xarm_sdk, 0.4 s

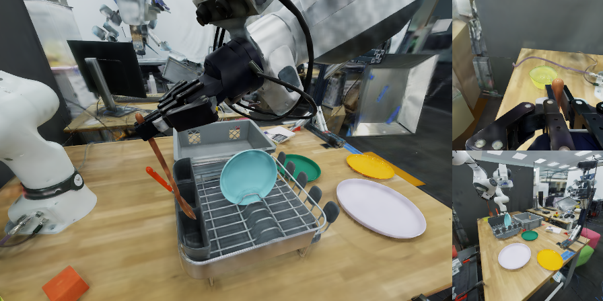R 422 618 387, -15 90 -42, 99 15 -3, 12. Camera 180 578 496, 80 -24 -54, -28 -96 2
arm.set_servo_cartesian([421.9, 618.0, 387.1, -176.1, -65.3, 95.4])
arm.set_gripper_position(117)

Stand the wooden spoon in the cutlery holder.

arm.set_servo_cartesian([422.6, 615.4, 323.9, -175.7, -65.0, 95.0])
arm.set_gripper_position(4)
